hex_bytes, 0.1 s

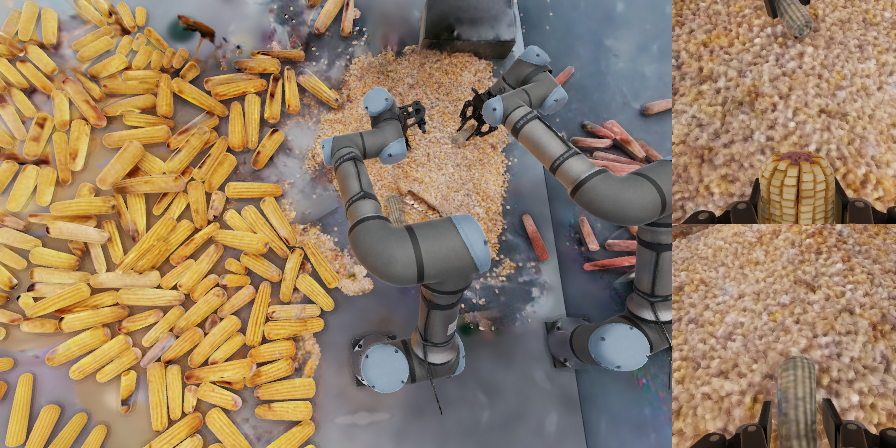R 441 1195 629, -41 85 -33, -63 0 78, 42. L 232 1164 584, 41 91 8, 20 -1 -98, 51. Camera 1240, 0 97 25, 100 0 0

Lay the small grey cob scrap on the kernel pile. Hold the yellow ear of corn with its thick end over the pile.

81C80177B7F481A80E868800800800800800800E10
